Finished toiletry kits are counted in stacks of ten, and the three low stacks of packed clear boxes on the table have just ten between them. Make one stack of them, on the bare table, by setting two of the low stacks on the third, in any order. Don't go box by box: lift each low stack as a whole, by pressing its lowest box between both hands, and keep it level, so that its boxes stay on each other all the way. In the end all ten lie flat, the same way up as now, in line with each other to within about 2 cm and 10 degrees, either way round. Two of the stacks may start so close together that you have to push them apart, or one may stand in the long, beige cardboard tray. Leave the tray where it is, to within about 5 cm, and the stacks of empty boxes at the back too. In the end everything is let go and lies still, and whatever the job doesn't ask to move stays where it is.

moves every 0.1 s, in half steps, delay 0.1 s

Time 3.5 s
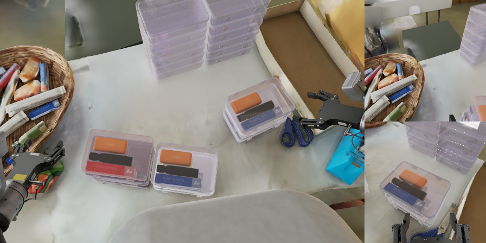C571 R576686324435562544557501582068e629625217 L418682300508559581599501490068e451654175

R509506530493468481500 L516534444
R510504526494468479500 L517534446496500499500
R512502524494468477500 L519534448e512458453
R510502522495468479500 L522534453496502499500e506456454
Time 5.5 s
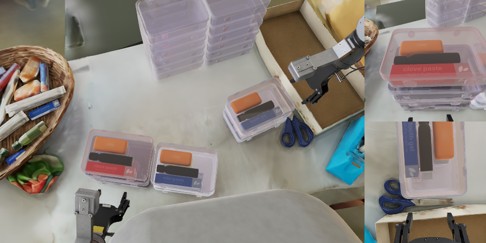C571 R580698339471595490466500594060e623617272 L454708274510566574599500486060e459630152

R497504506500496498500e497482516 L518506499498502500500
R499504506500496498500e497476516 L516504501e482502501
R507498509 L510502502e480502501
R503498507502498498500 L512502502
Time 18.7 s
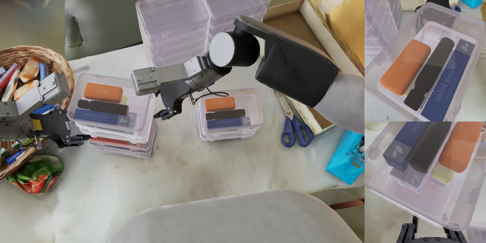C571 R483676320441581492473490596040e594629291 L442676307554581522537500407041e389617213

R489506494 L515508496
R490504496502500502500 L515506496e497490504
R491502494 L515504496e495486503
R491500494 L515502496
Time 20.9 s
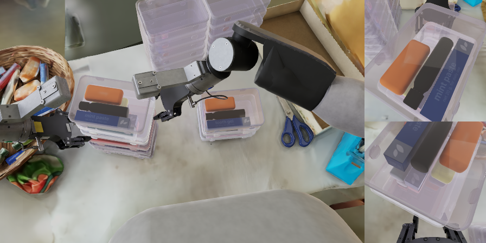C571 R483678320441580493474489596040e594630290 L442678307554581522537501407042e389616213

R500502498498500500511 L506502499500500500509
L502502500
R513490504 L491490494
R525480506 L482480489
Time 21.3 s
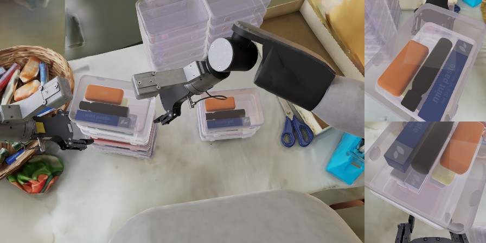C571 R483678319441580492473490596053e595630290 L442678307555581521537500407053e388615212

R548484518503500496500 L471494479496494499500
R565496521503498492500 L469514466490490496500
R552500519503500494500 L477518470492492499500e493460483
R552504519501498494500 L491524470494490499500e495460483
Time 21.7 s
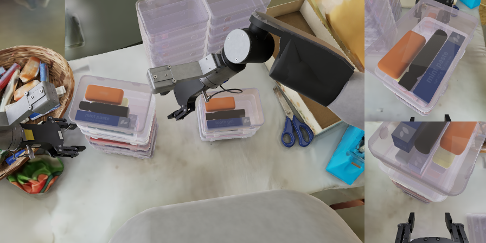C571 R492676322443582492472490596053e600626289 L438678302555581521540496409053e387609209

R562506519501496492500 L505532460492488499500
R574510529504498490500 L511540449490488498500
R548506518 L508526467494494499500
R548506516 L522526467496494499500
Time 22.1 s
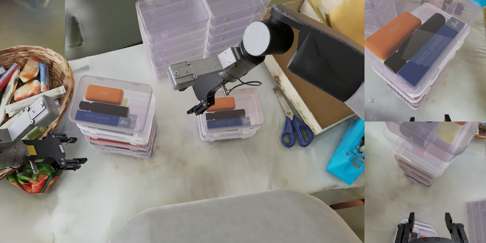C571 R504677326448585492469490595053e606622287 L438684294554581521548491413053e386601205

R560506516501498496500 L538530466498490498500
R576508521501498494500e535468486 L549536452494490497500
R571506522501496494500e533466487 L554534456496490497500
R571504524503498494500 L560532459498492498500
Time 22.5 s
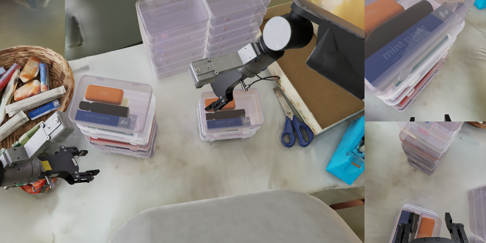C571 R515678328450586491466490594053e611619284 L445689289553581525554491416053e386597204

R567504522503498496500 L564530460498492498500
R544504514 L541516474
R542508513 L548514482501496496500
R550510515500496498500 L557518487504492499500
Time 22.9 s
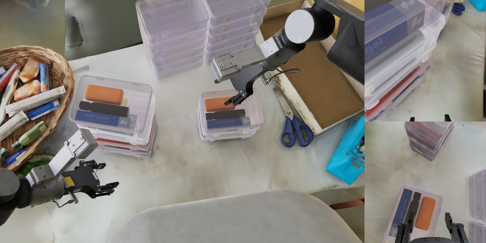C571 R526679331452587491464490593053e616615282 L455694283552580528558490419053e386599204

R566512517e518476489 L575522476502494498500
R541508511e513476496 L549512484
R540508515500498498500 L552508491501496496500
R548512516 L561514500504492501500
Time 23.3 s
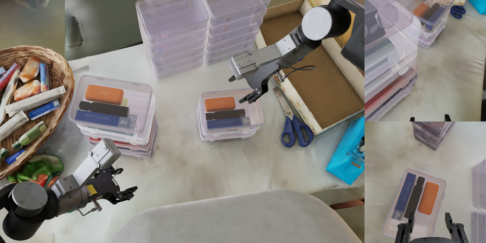C571 R535681333453587489462490592053e618612280 L466697281551580532562492422053e387606204

R559518520500498500500 L580514495506492499500
R539512511 L551506497505496497500
R537518508500498498500 L550504502503496496500
R545526512e504488501 L560506516506494501500
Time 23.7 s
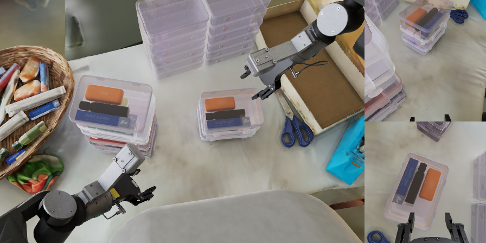C571 R544683336453587489458489590053e620611279 L477700282548579538566496425053e391620204

R555532513498498500500e502488500 L578504517508494499500
R536514512 L551498511506496499500e533560497
R530518513500498500500 L546496518506496499500e536560500
R534528512500496502500 L551498535508494501500
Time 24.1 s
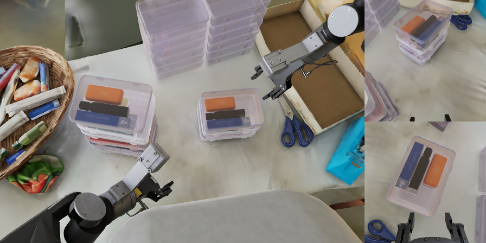C571 R551688338453587487456490589053e620610279 L487700285546578543568500427053e397632205

R541534511498498502500 L561498537508494501500
R527526507 L540496527506496501500
R519522505498498500500e494492509 L530496523504496499500
R516522503e492490511 L522498528506496501500
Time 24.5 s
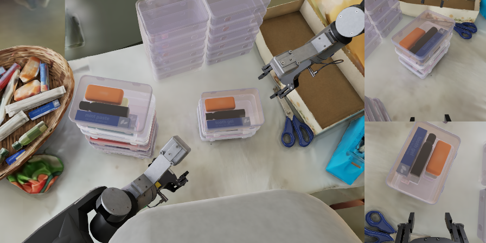C571 R557693340452586485454490588053e619611280 L497700291543576549571505430053e406644208

R519518509 L524496524506498501500
R513514508502498502500 L519496521
R509512506 L515498517502498502500
R508512501 L509498516
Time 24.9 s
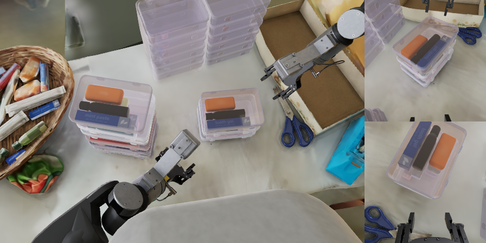C571 R560696341452586485453489587053e618611281 L500699295542575551571508430053e410648210

R506510501 L510498512502498500500
R506508501e494488509 L507498509
R506508501e494486511 L507500507502498500500
R509506506 L506500511
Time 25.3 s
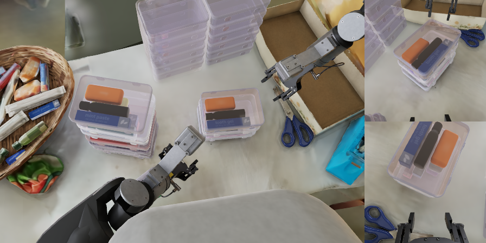C571 R561698341452586484453489587053e617611282 L502699297541574553572509431053e413651212

R505504507500498500500 L506500511e501502516
R504504503 L505498509502500500500e497498516
L501498504
hold
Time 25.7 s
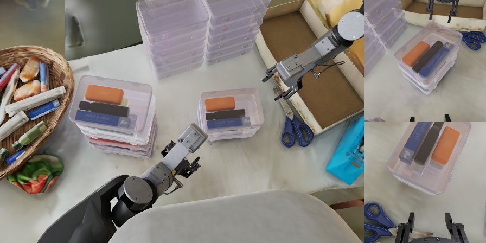C571 R562699342452586484452489587053e616610283 L503698299541574554572510431053e413651214

hold
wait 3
R496508499 L503508507
R492514499 L508516512
R483534493 L520532526
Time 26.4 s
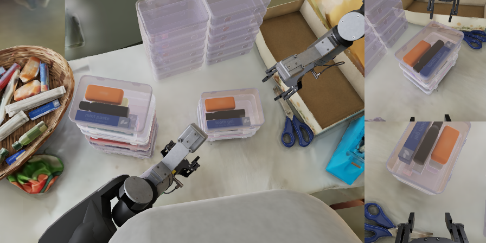C571 R561699342452586484452489587053e616610283 L503700300540574554572510432053e414651215

R477552490 L528544535
R484540487 L522532528
R482540487 L522534528
R477548490500502500500 L528544535
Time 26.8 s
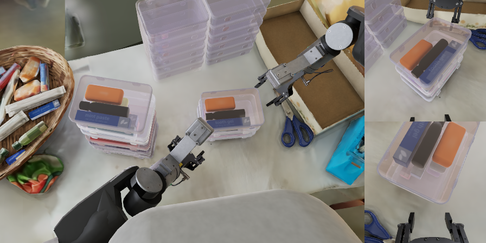C571 R557707341452586484452489587053e613613285 L507707306540574554572510432053e418655219

R480542488 L522538526
R480540486 L524536528
R473546489 L528542535
R474536485 L526532527
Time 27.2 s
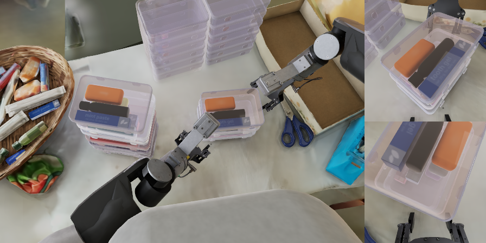C571 R553715339451586485453489587053e611617286 L512715312540574554572510432053e424657224

R478520486 L519516517
R481508491500498502500 L517500509
R481504491 L515494505501502496500
R487502494498498502491 L512494500501502496490
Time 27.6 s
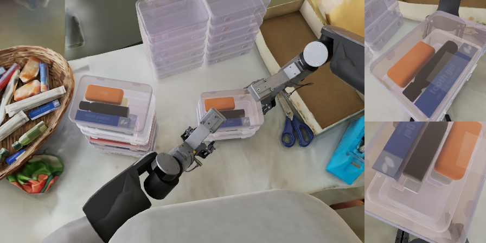C571 R549719338452586484452489587053e609619287 L515718315540574554572510432053e428659227

R485502491499498504490 L512494500501502496490
R483496493499498504488 L514490498501502496488
R481492495499498504492 L517484497501502496489
R480472497501498504494 L516466499501502496489
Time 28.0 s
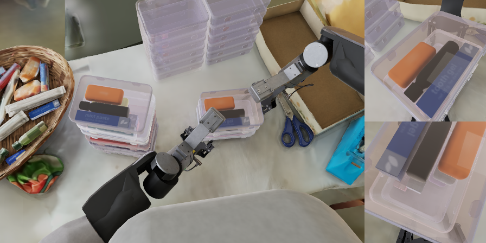C571 R550719337452586484452490587043e609619286 L515718316540574554572511432048e428659228

R480454499501498506495 L518448501503502494490
R479436503501498506495 L518430503503502492490
R479428503501498504495 L516422503503502494490
R479442505503498505505 L515436505503502494490
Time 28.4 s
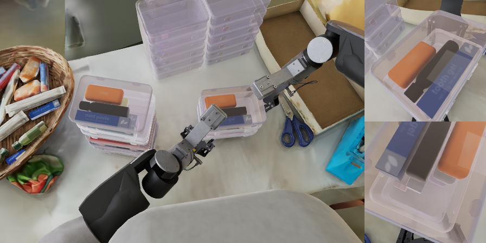C571 R550712336452586483452491587042e612616285 L515711315540574554572511432046e427658228

R481460503501498506500 L517454505503502494490
R480478499499498506500 L516472501501502494490
R480484501 L516480501503502494490
R480488499 L516484501503502494490
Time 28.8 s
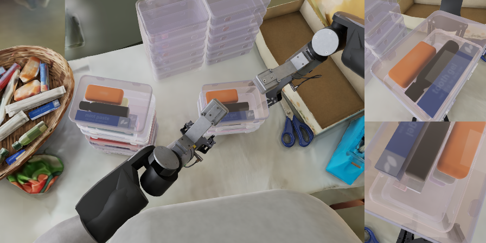C571 R550707337452586483452490587042e614613284 L515706315540574554572511432046e427658228

R480490499 L516484501
R480490499 L518484501
R480490499 L518484501
R480490499 L516484501
R480490499 L516484501
R480490499 L518484501
R480490499 L518484501
R480490499 L516484501
R480490499 L516484501
R480490499 L518484501
R480484499 L516480501
R480480499 L516476501
R478454498 L512450500
R476432498 L508428499
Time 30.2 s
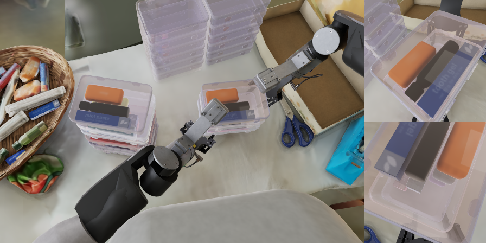C571 R550705337452586483452491587041e614612284 L515704315540574554572511431045e426658228

R471406503503498505500 L503402505503502494490
R469390503 L501388504503502494490
R467382504503500505500 L495380507503504494490
R465382504503500505500 L492380509503504494490e465462561
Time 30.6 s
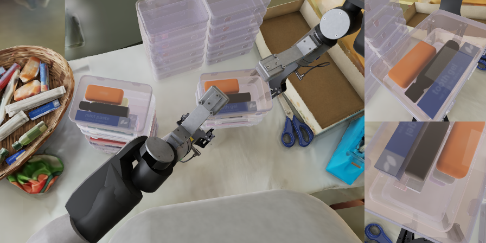C571 R548688336452586483453491588041e618607282 L512687315540574553572510431045e425656231

R459384505503500505500 L486382512505506495490e435430584
R451386504503502507500 L475378514506508499490e425412585
R443388502503502507500 L463382516506508499490
R440394498503502505500 L459388513507508497490
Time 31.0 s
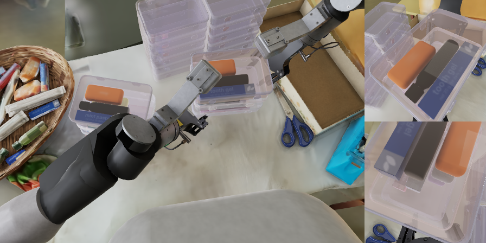C571 R542665338451586485457491590040e619600282 L505665316543575551569509428044e412642243

R428400494503502505500 L447398511506508499490
R422406491503502505500e480460521 L440404508506510499490e427402498
R414416483504504503500e476458524 L431414502504510499490
R408424480504504501500 L425422499505510497490
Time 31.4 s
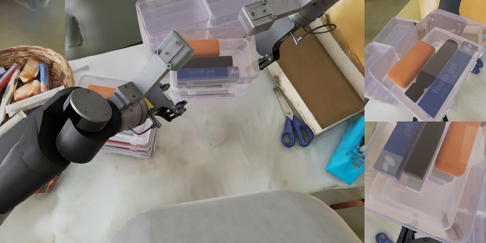C571 R529648337450586489463491592040e616595285 L492648318546574549565510424043e399624242

R413442475502502502500 L432440496505510497490e439408439
R420456472501502504500 L438454494504510499490e452414437
R426464471501502504500 L446464493502510498490
R426470469502502502500e472476520 L445472489503508496490
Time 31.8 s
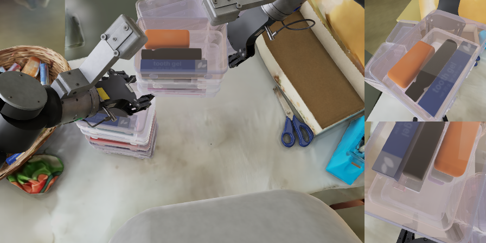C571 R515640334450586492468490594040e611590290 L477640316549574546560510420043e389608230

R423474467502502502500e468476521 L443476486503508496490
R427478465 L446480483500510498490
R425486463502500502500 L446488481500510498490
R422490460502502502500 L445494480503510496490
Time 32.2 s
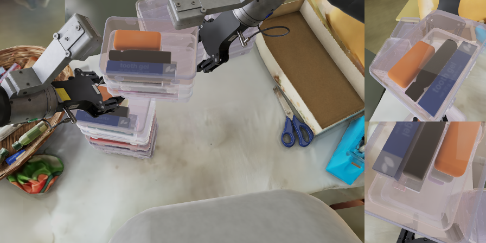C571 R504638330450586495472490596039e606588293 L464637314551574544556511418042e386601219

R426494459502500502500 L447498477501508496490
R428504457500498502506 L451506475498508498490
R434510460500498502500 L457512477500508498490
R441510464 L467514478501506496490
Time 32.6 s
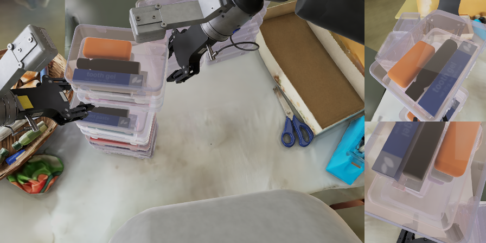C571 R491639325450586498476489597039e599589297 L451638310552574543553511416042e386595207

R462502471 L488506486
R470506477 L496510487
R471512477 L498514489
R472514475499496504500 L498514487
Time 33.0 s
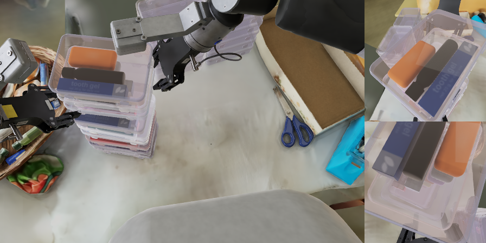C571 R485642322450586498477489597038e595591300 L445642308553574542553511416042e387592202

R477506478 L506506491
R483504483 L509506493
R486506485 L511508496
R488506486 L511508496
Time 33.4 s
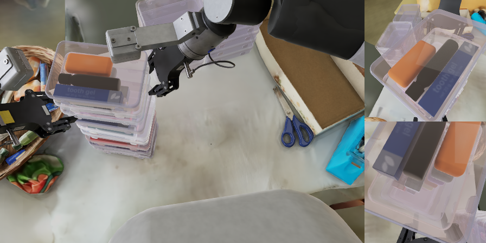C571 R483645321449586498477489597038e594593300 L443645307553574542552511416041e387592200

R490506486500498502500 L511506496
R490506488 L511506498500502498490
R491502490e496490501 L511502498
R493502491e498488502 L513502498500502498504
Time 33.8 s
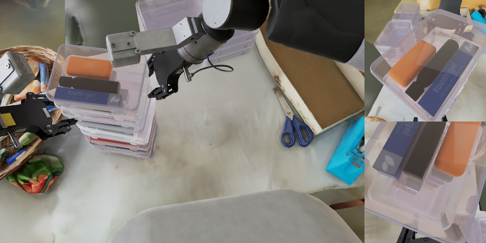C571 R483647320449586498478489597038e594594300 L442646307553574542553511416041e387591200

R493504491 L513504496
R494502489 L513504496
R494500489 L513504496
R494500489 L513504496
